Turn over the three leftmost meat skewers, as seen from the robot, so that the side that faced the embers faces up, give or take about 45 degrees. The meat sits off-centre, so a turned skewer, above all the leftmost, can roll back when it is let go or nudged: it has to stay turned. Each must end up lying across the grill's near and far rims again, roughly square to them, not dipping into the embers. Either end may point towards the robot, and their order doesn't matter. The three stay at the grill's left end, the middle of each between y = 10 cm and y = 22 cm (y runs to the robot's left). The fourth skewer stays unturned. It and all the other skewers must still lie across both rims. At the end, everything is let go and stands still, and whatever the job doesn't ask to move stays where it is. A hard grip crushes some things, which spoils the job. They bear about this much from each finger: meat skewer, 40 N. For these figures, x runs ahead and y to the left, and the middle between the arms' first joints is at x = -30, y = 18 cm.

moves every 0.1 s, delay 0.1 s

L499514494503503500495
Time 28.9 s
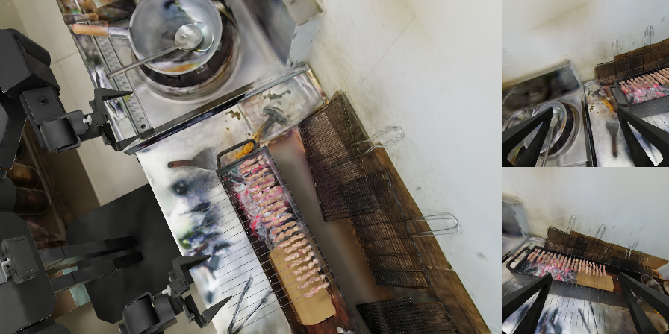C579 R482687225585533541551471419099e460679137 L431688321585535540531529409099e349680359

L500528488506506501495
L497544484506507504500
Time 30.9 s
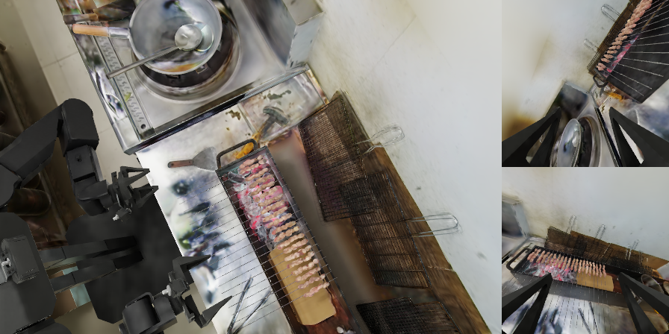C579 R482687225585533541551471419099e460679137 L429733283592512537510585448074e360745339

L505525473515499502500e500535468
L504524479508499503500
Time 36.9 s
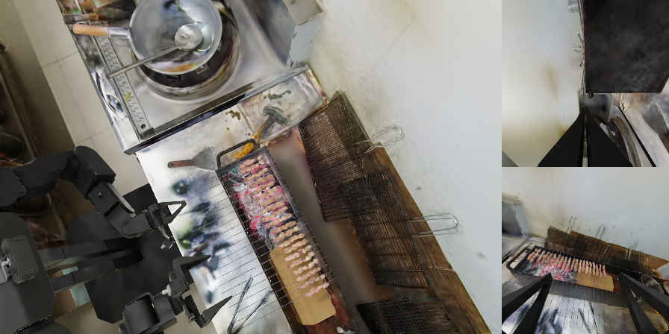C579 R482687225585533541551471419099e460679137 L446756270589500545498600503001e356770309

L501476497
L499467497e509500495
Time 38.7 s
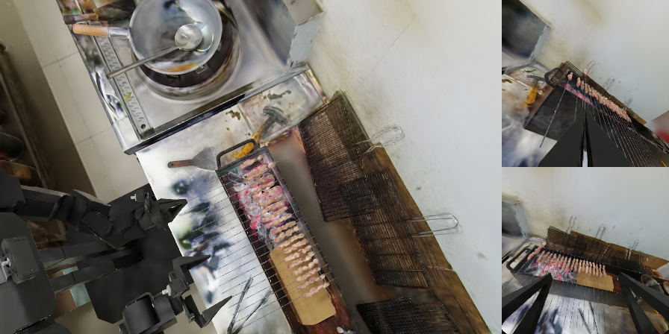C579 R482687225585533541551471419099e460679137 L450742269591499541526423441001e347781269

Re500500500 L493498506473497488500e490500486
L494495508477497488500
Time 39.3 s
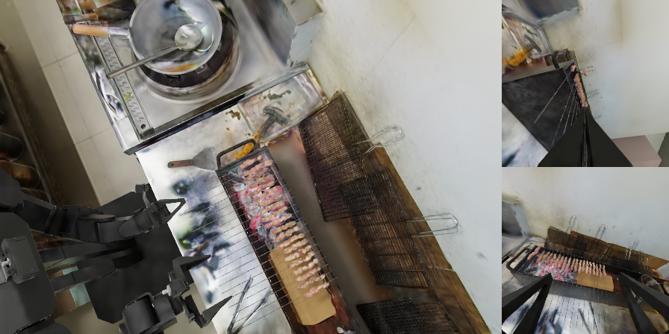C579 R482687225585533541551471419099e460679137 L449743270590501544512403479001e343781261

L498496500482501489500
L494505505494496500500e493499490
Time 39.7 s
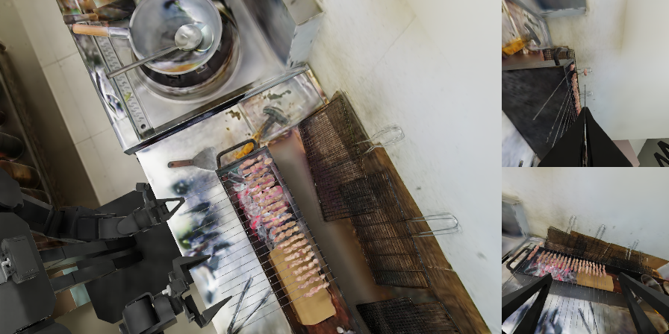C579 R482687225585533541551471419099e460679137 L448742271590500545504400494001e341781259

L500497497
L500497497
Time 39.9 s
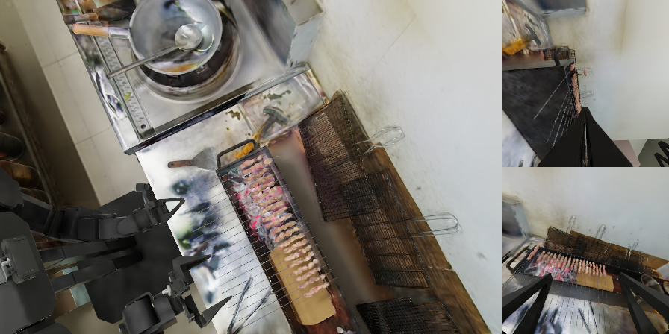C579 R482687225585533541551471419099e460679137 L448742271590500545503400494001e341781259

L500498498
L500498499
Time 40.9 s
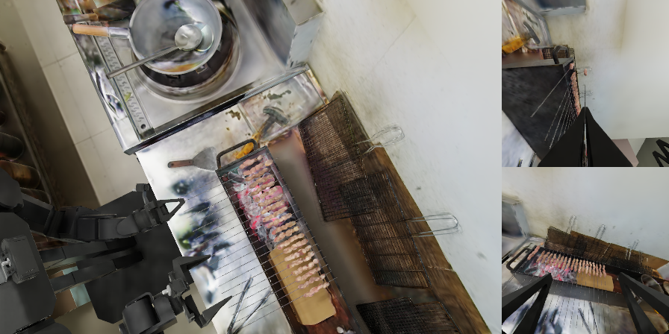C579 R482687225585533541551471419099e460679137 L448740271589496545499400494001e341781259

L502531496500497504500e493502515
L502538495499500507500e493502522
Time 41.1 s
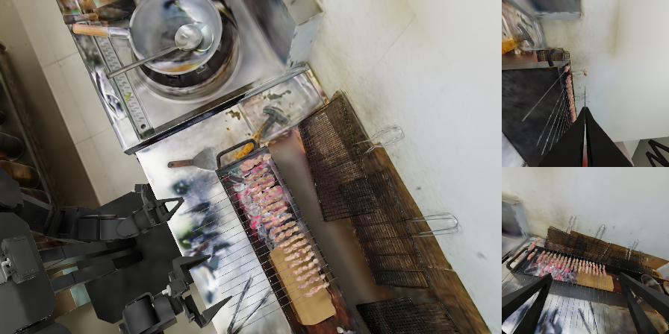C579 R482687225585533541551471419099e460679137 L448744270587498549499400498001e340781261

L502528498504502505500
L502521501502500503500
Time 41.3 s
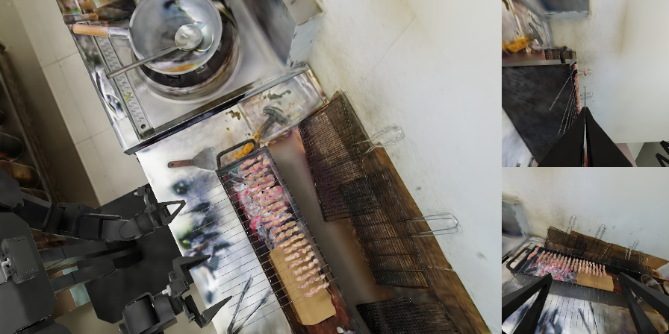C579 R482687225585533541551471419099e460679137 L448748270588498547501400495001e339781263

L501519500e498501518
L500521501501500503500e499501523
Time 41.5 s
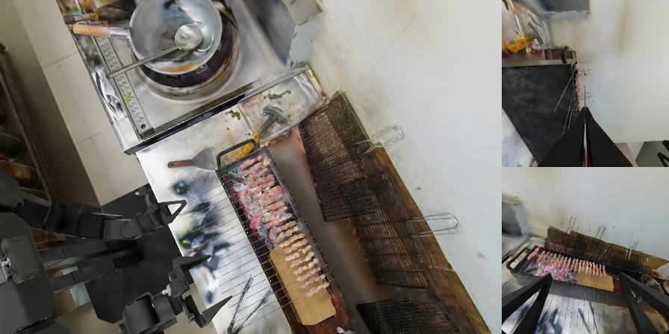C579 R482687225585533541551471419099e460679137 L448749270588499548500400498001e339782266

L502518501504501503500
L502518500502500503500
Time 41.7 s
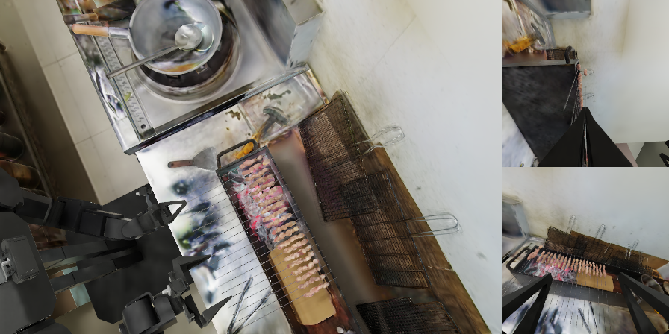C579 R482687225585533541551471419099e460679137 L448751270588498547500400495001e338782269

L501516499501500503500
L500517500501500504500e500500516
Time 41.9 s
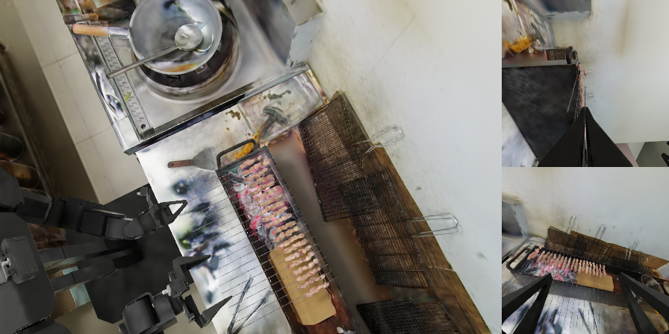C579 R482687225585533541551471419099e460679137 L448752270588498547500400495001e338782270

L500517500501500503500e500500519
L502511501504501502500
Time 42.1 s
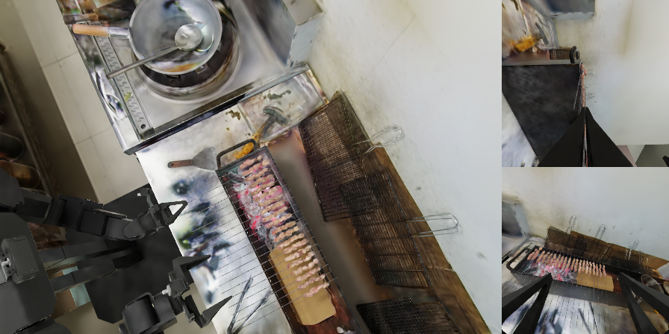C579 R482687225585533541551471419099e460679137 L448753269588499548501400497001e339782272

L501511501502500503500
L500510500501500503500
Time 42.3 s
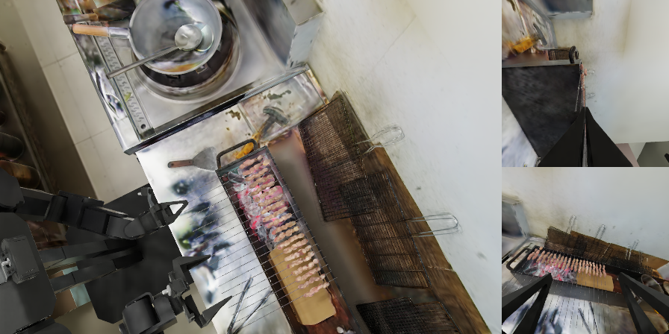C579 R482687225585533541551471419099e460679137 L448753270588498547500400495001e339782274

L500509500
L500509500
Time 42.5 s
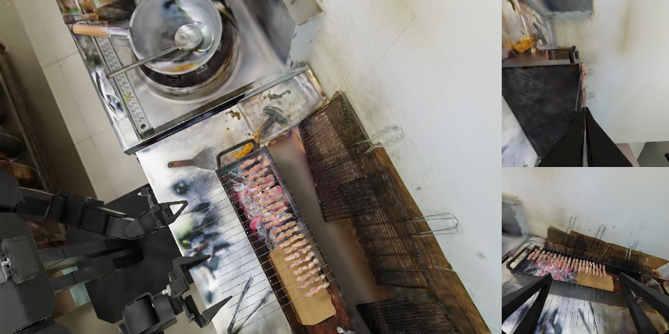C579 R482687225585533541551471419099e460679137 L448754270588498547501400495001e339782274

L500508500
L500508501
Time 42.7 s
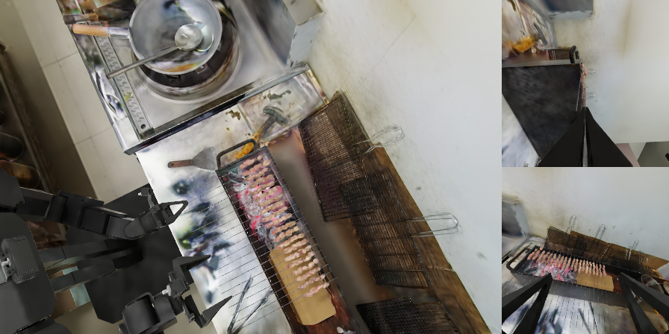C579 R482687225585533541551471419099e460679137 L448754270588499547501400495001e339782274

L500506501
L500504501
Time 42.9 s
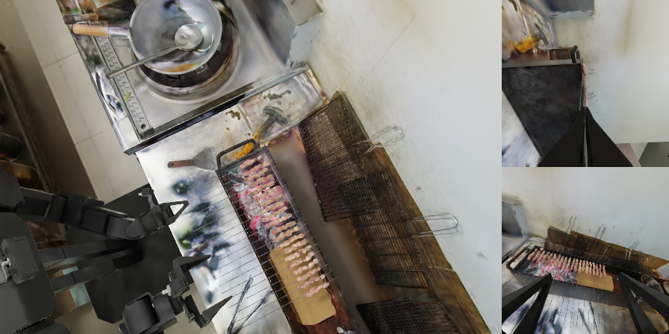C579 R482687225585533541551471419099e460679137 L449755270588500547502400495001e339782274

L499502501
hold
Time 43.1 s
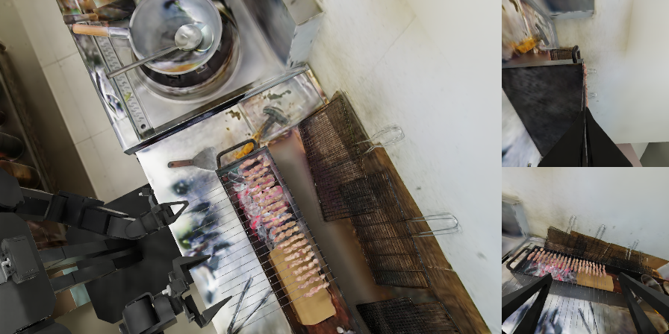C579 R482687225585533541551471419099e460679137 L449755270588500547503400495001e339782274

hold
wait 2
L500500500500500500533
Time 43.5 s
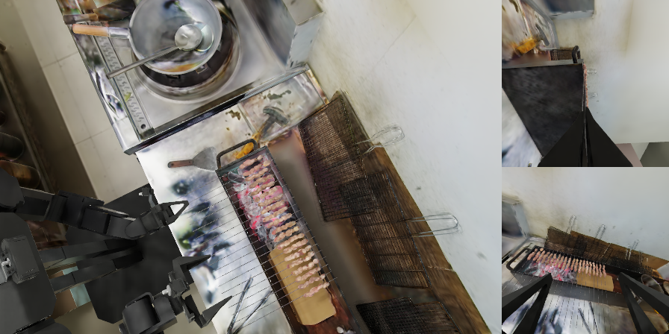C579 R482687225585533541551471419099e460679137 L449756270588500547503400494001e339782274

L500500500500500500533
L500500500500500500522
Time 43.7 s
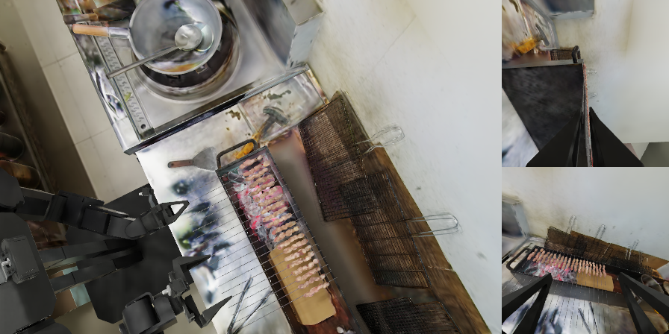C579 R482687225585533541551471419099e460679137 L449756270588500547503400494029e339782274

hold
hold
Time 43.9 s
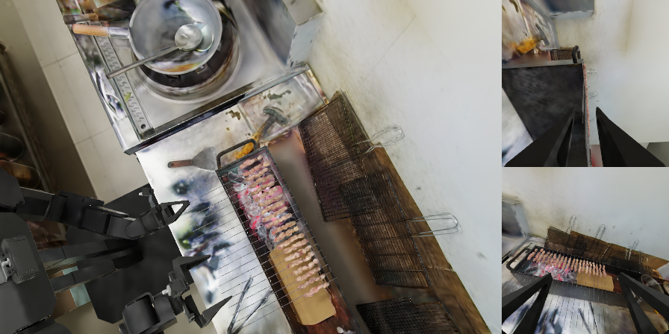C579 R482687225585533541551471419099e460679137 L449756270588500547503400494033e339782274

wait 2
L497500503500501499500
L495500506
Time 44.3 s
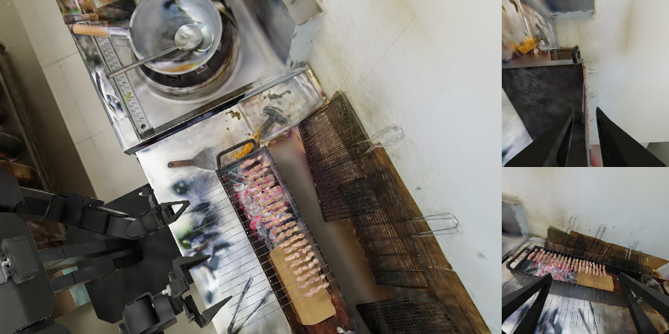C579 R482687225585533541551471419099e460679137 L448755270588499547502400494033e338782275

L493501508499501500500
L494499505
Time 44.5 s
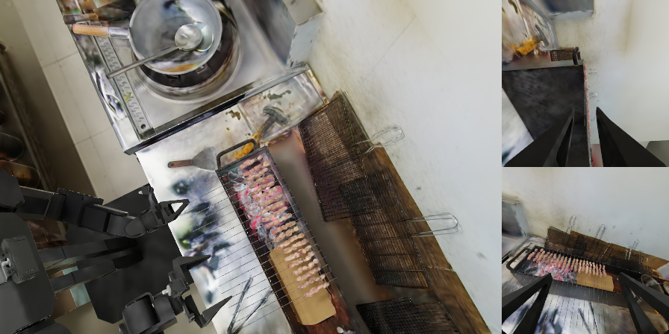C579 R482687225585533541551471419099e460679137 L448757271589500546503400494033e337781276

L494497505498500498495e496499511
L494497506498500498495e496499513
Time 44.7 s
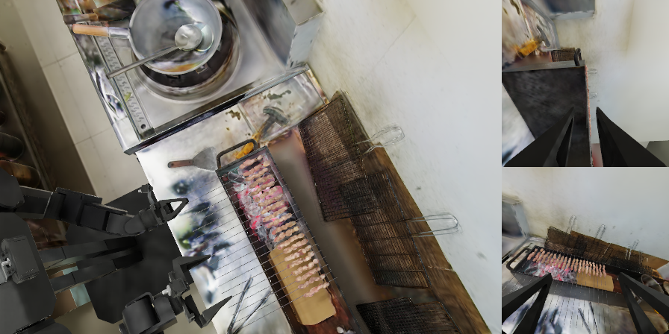C579 R482687225585533541551471419099e460679137 L447757272589500546503400495033e336781277

L494496506500501499500
L495492504498501498500
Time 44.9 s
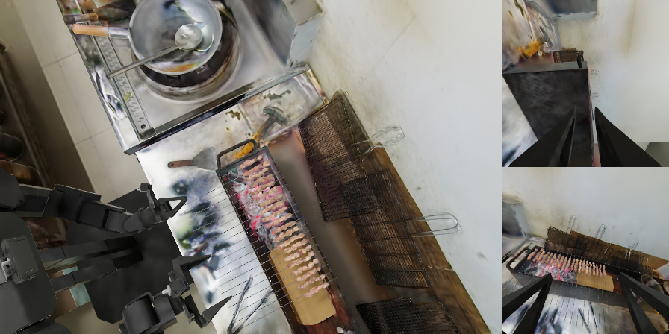C579 R482687225585533541551471419099e460679137 L446758273589501546504400495029e335781280

L496492503498501497500
L497494503
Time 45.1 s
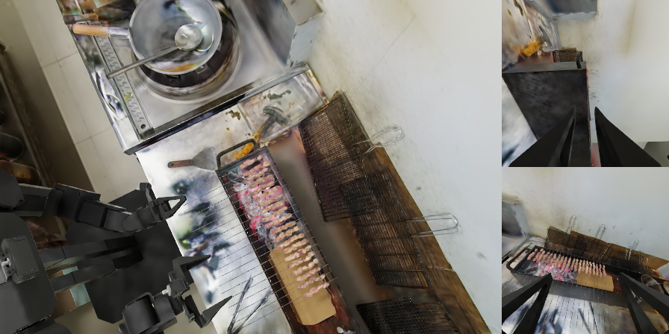C579 R482687225585533541551471419099e460679137 L445757274589500545502400496029e335781281

L498497502
L498496501
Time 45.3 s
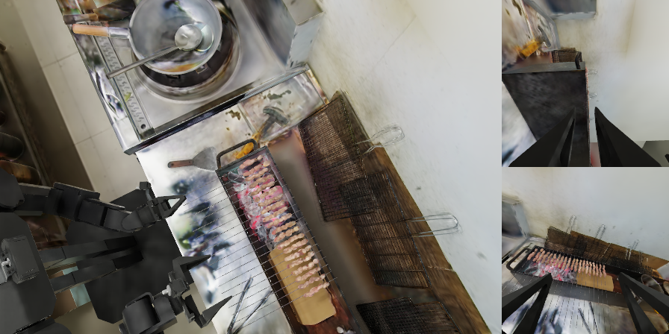C579 R482687225585533541551471419099e460679137 L445757274589500545502400496029e335781281

L498496501
L498496501
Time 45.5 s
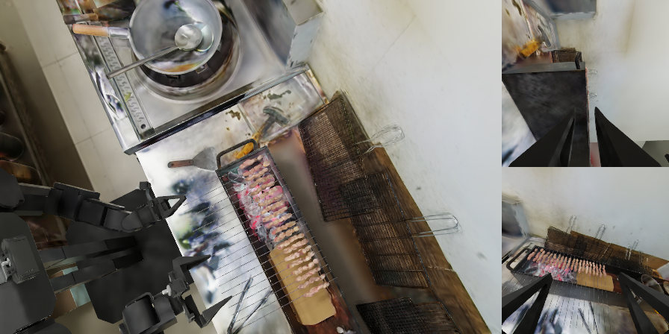C579 R482687225585533541551471419099e460679137 L445757274589500545502400496029e334781281

L499498500
L499500500
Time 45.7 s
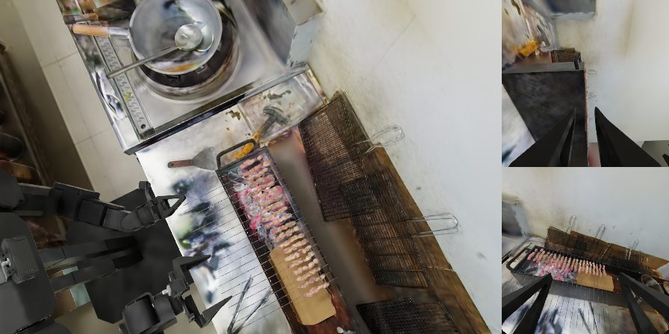C579 R482687225585533541551471419099e460679137 L445756274589499545501400497029e334781281

hold
hold
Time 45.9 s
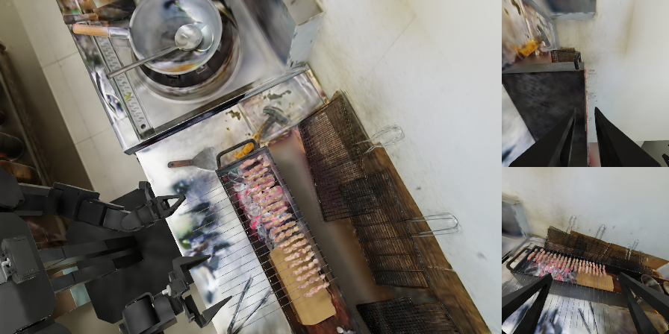C579 R482687225585533541551471419099e460679137 L445756274589499545501400497029e334781281

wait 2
L500499501500500500495
L499499502500500500495
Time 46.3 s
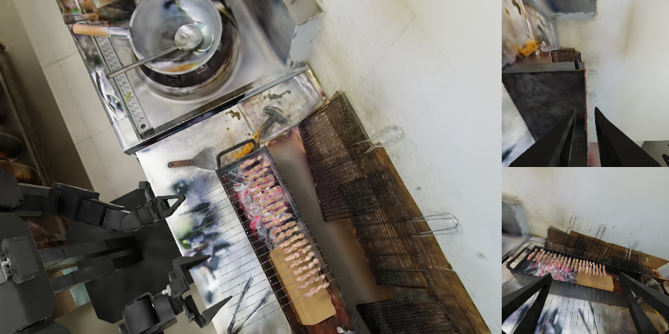C579 R482687225585533541551471419099e460679137 L445756274589499545501400497026e334781281

L499499502500500500493
L500501501500500501493
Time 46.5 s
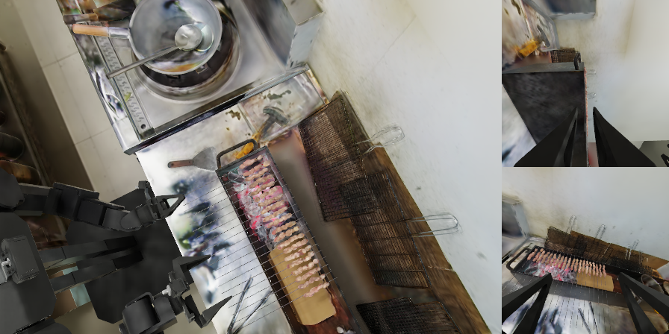C579 R482687225585533541551471419099e460679137 L445756275589499545501400497023e334781281

L500501500500500500493
L500500499500500500493
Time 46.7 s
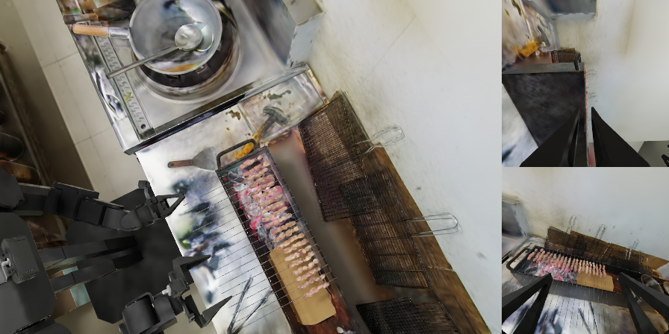C579 R482687225585533541551471419099e460679137 L445756275589499545501400497016e334781281

L500501499500500501494
L500500500500500500495
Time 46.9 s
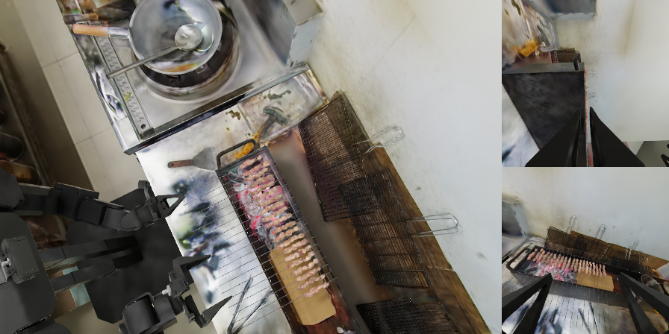C579 R482687225585533541551471419099e460679137 L445756275589500545501400497010e334781281

L500499499500500500495
L500500499500500500495
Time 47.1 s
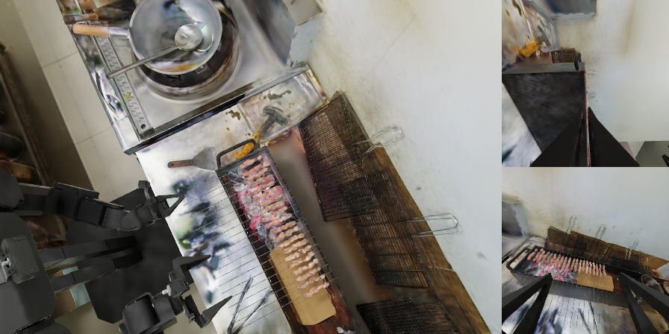C579 R482687225585533541551471419099e460679137 L445756275589500545501400497005e334781281

hold
hold
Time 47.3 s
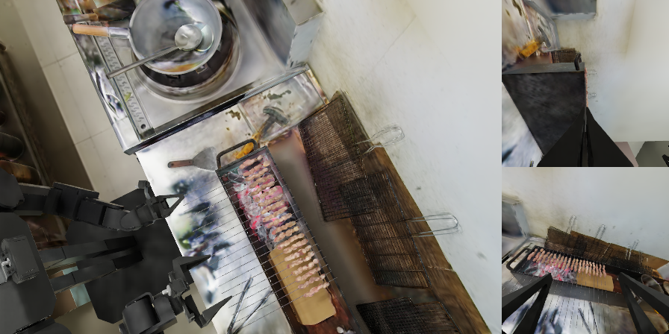C579 R482687225585533541551471419099e460679137 L445756275589500545501400497001e334781281

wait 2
L500494500
L500488500
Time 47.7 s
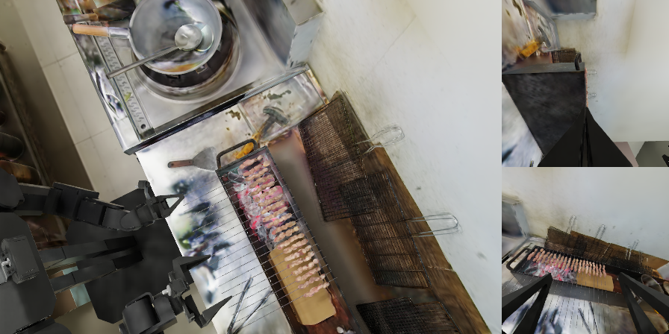C579 R482687225585533541551471419099e460679137 L444756275589500545502400497001e334781281

L501475500
L502467500
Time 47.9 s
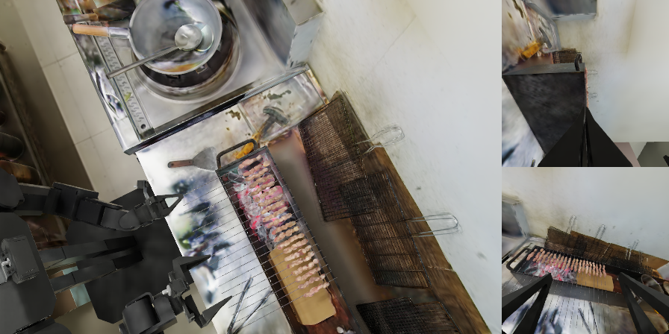C579 R482687225585533541551471419099e460679137 L443755275589503545505400496001e335781281

L505459502507502500500
L507455504513504502500
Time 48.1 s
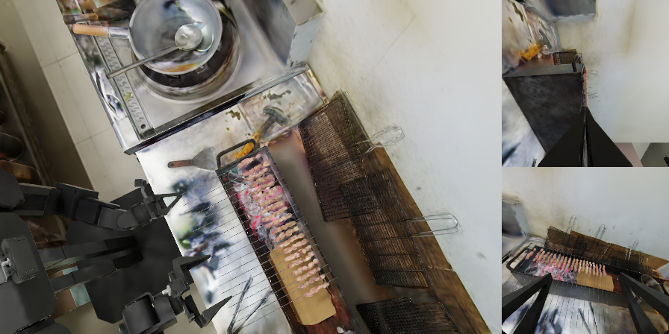C579 R482687225585533541551471419099e460679137 L444751275590505544509401493001e339781283

L505463505529503507500
L502478503543502514500e550478560
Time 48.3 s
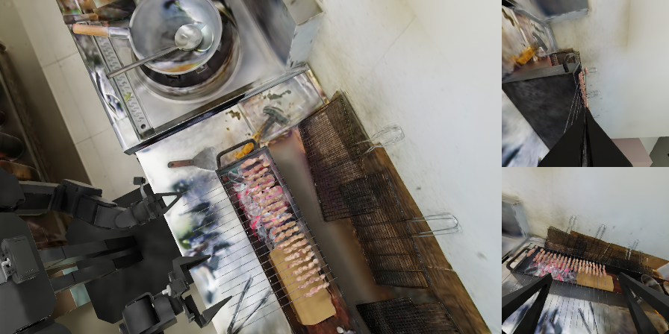C579 R482687225585533541551471419099e460679137 L445744277589502545515405474001e347779289

L502491498547504519500
L503489497548504518500
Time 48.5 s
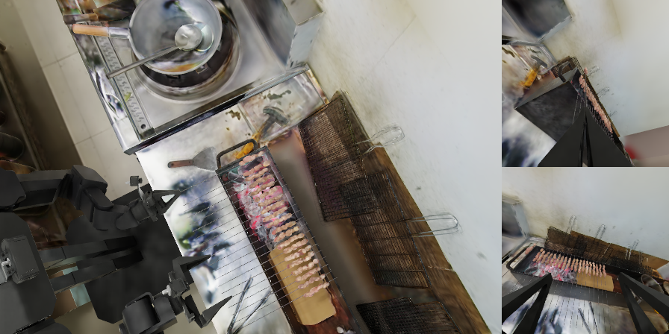C579 R482687225585533541551471419099e460679137 L444745278589504545531423444001e358773301

L504488494547504518500
L504489496548504518500
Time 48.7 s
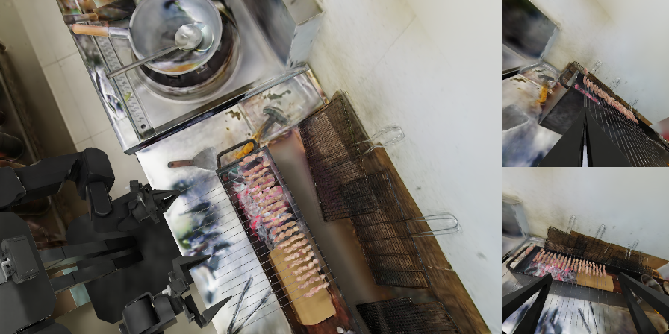C579 R482687225585533541551471419099e460679137 L445738278590496543535448422001e368766309

L501512492550501527500e504493510
L500515496562498529500e484499514
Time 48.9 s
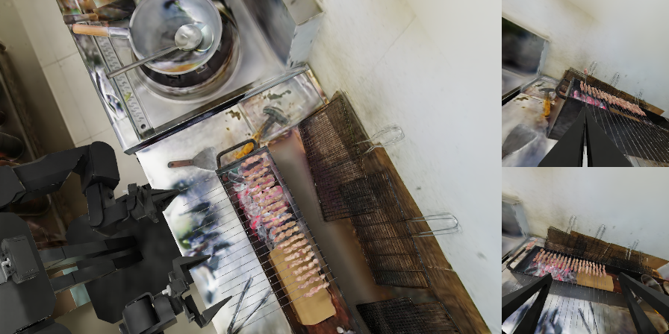C579 R482687225585533541551471419099e460679137 L446737275593497538534466412001e372763312

L499519504569494534500e479496522
L498524513567490533500e482490528
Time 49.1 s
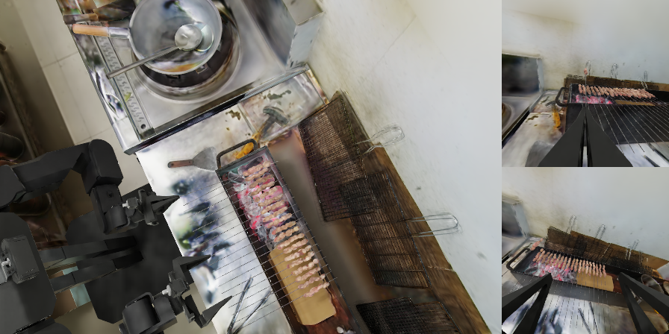C579 R482687225585533541551471419099e460679137 L445736272593496536536521409001e369762315

L502518517550493525500
L502502509547498520500
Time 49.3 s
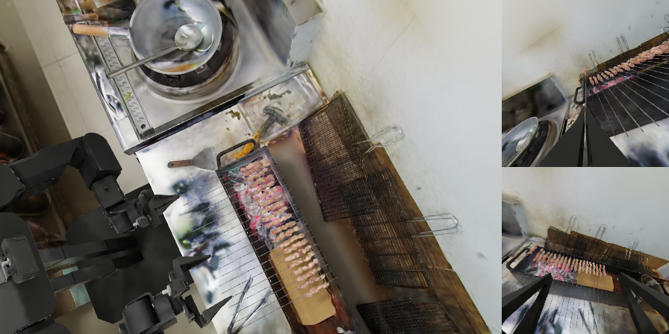C579 R482687225585533541551471419099e460679137 L444744275591503541531561427001e367759321

L504489504547501517500e512473526
L501487503546501517500e511475521
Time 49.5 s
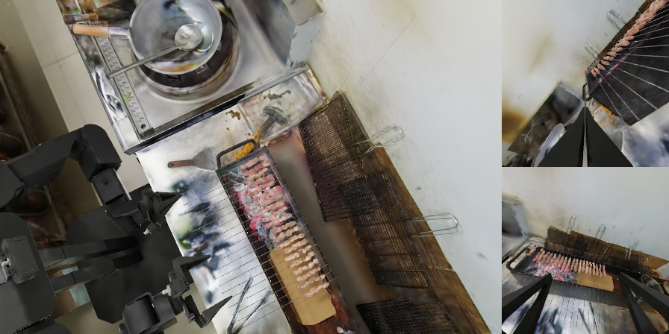C579 R482687225585533541551471419099e460679137 L446743275591501541518588456001e369755326

L498491502543500518500
L501488502544502517500
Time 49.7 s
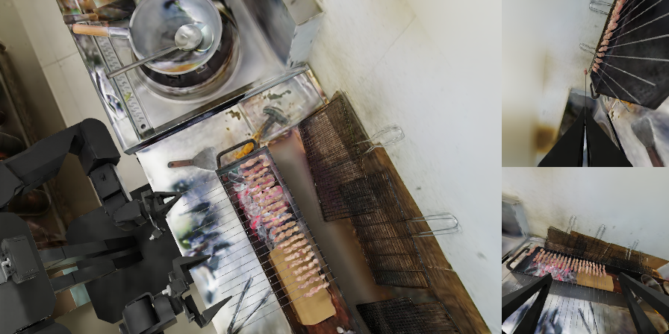C579 R482687225585533541551471419099e460679137 L445745276591503542503599487001e372749329

L503487501525502508500
L501491500505502499500e501497502
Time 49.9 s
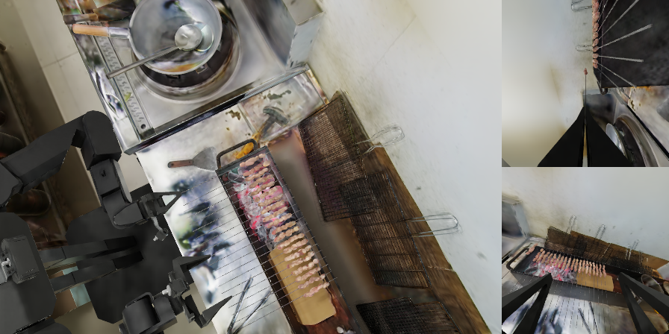C579 R482687225585533541551471419099e460679137 L445742276591501542496600507001e375745331

Le495505499
L499499502
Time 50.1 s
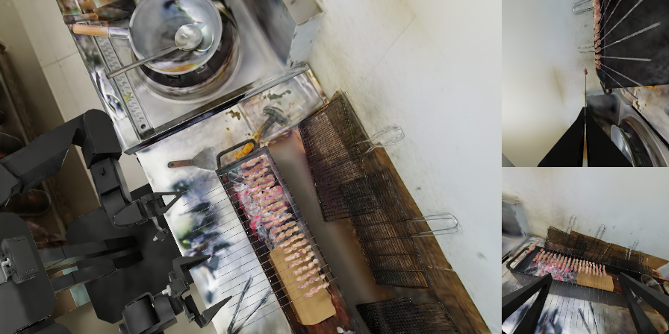C579 R482687225585533541551471419099e460679137 L445742275592501540495600508001e376744332

L500496503
L501496503
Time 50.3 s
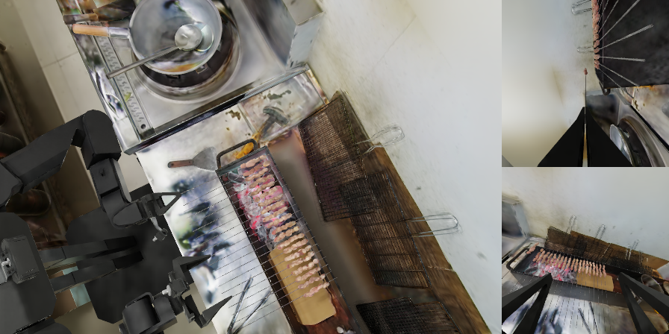C579 R482687225585533541551471419099e460679137 L445742276592501540495600508001e376745332

L500497502
L500498502
hold
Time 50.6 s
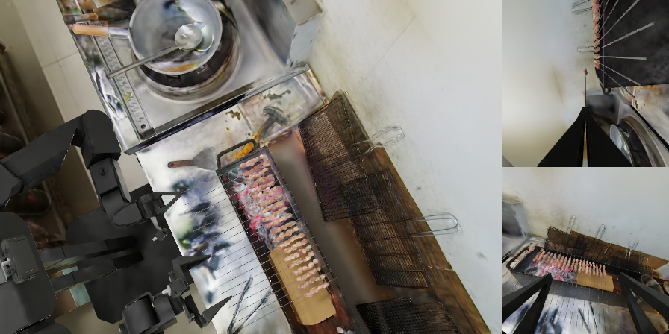C579 R482687225585533541551471419099e460679137 L445742276591501541496600508001e375745332

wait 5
L501511500501498500500
L501521500501496500500
L502528499500496503500e485524486
